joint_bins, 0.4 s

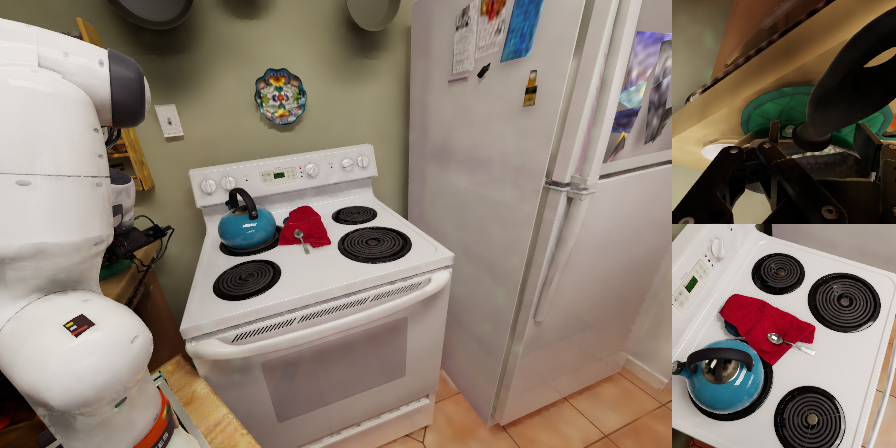R joints 12 17 67 -137 42 177 -75, 133 601 60, -16 59 -79, -97 -26 0, 63. Camera 39 -435 462, 67 60 -43, 64 -77 -9

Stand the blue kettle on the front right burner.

49 92 202 126 167 95 107 184
